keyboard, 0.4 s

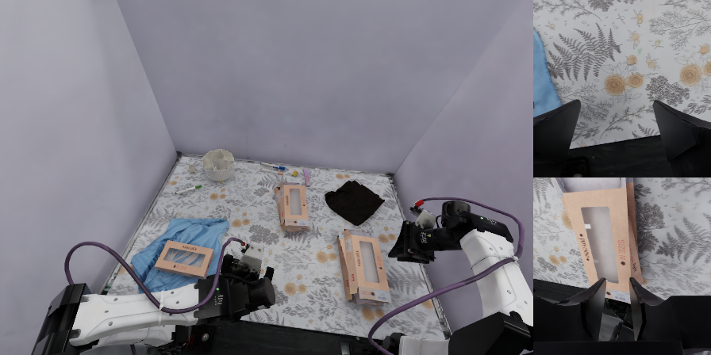R 426 641 257, -27 91 32, 92 34 -21, 28. L -34 696 197, 18 70 69, 96 2 -26, 88. Camera 805, 2 75 66, 100 -3 0

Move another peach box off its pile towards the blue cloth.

R> d6 f1 w35 i3 q1 j2
